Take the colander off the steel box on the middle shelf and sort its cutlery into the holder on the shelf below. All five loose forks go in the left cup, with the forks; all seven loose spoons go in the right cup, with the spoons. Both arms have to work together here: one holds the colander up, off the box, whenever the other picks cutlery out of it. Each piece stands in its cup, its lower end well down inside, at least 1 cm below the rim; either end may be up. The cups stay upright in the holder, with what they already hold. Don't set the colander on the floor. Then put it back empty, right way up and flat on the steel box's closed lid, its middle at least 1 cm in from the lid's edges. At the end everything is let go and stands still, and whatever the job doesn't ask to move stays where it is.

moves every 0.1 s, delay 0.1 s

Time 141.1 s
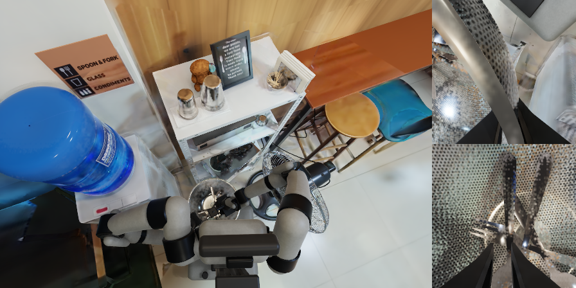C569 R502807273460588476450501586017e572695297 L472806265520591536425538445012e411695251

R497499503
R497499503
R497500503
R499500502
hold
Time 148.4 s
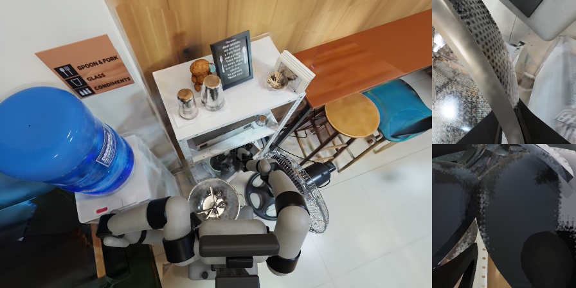C569 R533803379501558581400500502051e554702298 L472806265519591536425537445012e411694251

R500505496
R504505496
R502503498
hold
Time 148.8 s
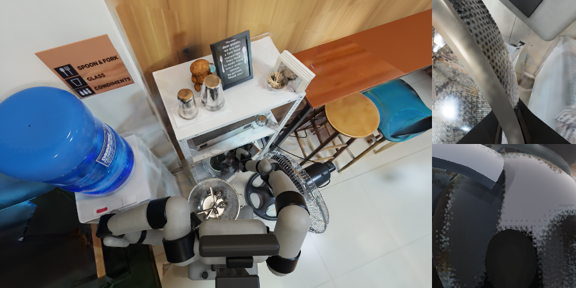C569 R531804379500558581400498501055e554703298 L472806265519591536425537445012e411694251

hold
hold
hold
hold
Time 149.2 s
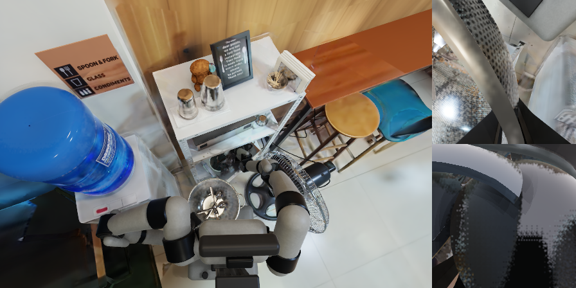C569 R532804379500559581400499501055e555703298 L472806265519591536425537445012e411694251

hold
hold
R499498492496500500500
R499496484493500500500
R499491478489500500500
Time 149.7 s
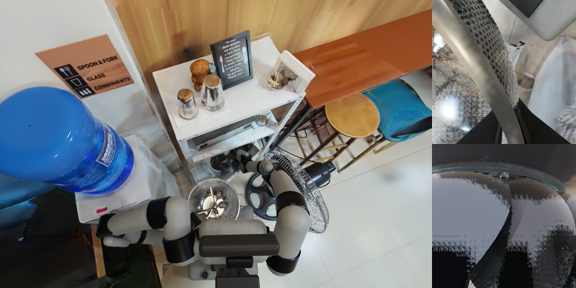C569 R531806375500563578400498501055e557701298 L472806265519591536425537445012e411694251

R504486478486500500500
R504485471482498501500e530463503
R503484466480497502500e532464500
R502483463478497503500
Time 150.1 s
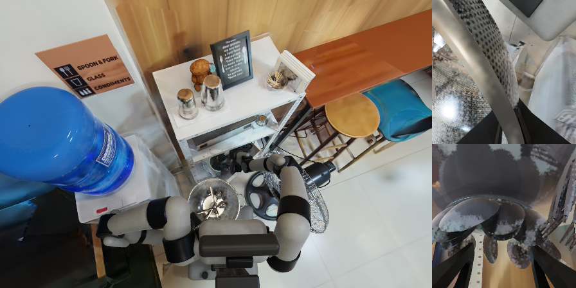C569 R530803361497580560400497499055e564689301 L472806265519591536425537445012e411694251

R500482462476497504500
R493480464476497507500
R490480464476497508500
R489481465476497508500
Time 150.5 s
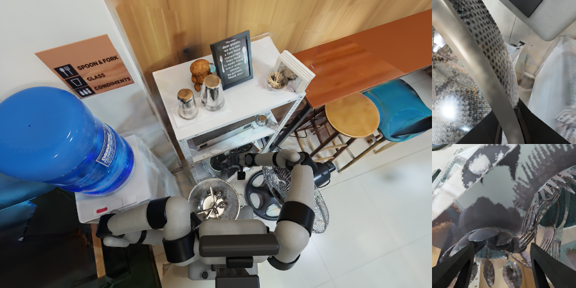C569 R530798343491596527400492496055e571677300 L472806265519591536425537445012e411694251

R488481465475498508500e506491498
R485480467475500509500e505497499 L499499500
R487482469475502508500 L499499500500499500490
R487483468475505507500 L499498501
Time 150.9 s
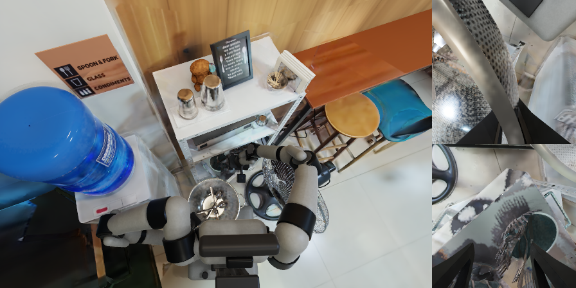C569 R524790327480597489402480498055e573673300 L472806265520591536425537445012e411694251

R481482468475507507500 L498497501
R477482470476510506500 L496496502
R476482474477513503500 L495496503
R472481477480517501500 L495496503
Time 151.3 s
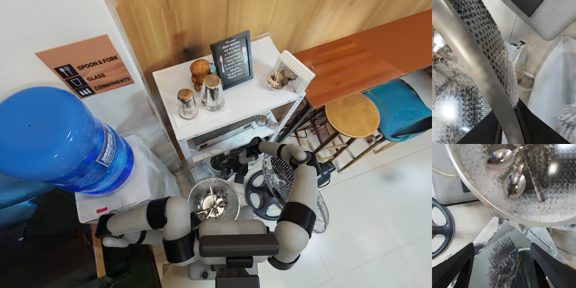C569 R519782314471586459405477519055e573675300 L471805266519591536426538444012e410693251

R472481480482519499500 L497496501
R474482482484521496500 L497495501
R480486486486523493500 L496495502
R481487488490524491500 L496495502
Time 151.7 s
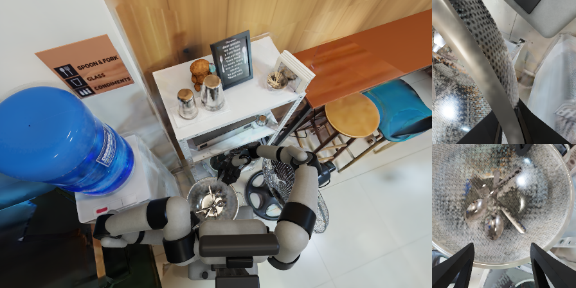C569 R506775305459575448414488550055e574674300 L470803267519591536426538445012e410691251

R480489486492524491500 L496496502
R481494483494524491500 L498496501
R483500483497525489500 L497496501
R487509476500524489500 L498497500
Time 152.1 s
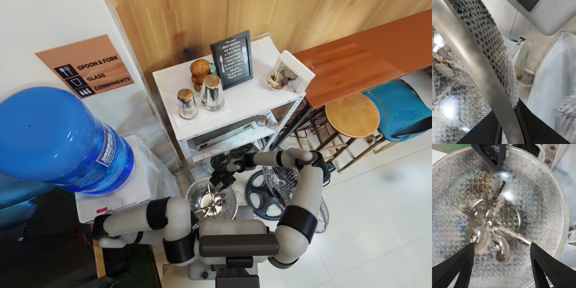C569 R498772298452576455437506577055e576669298 L469802267519591537426538445012e409689251

R488515472504522490500e500508501 L498498500
R494523467506517492500
R496526463506513494500
R501526466506508495500
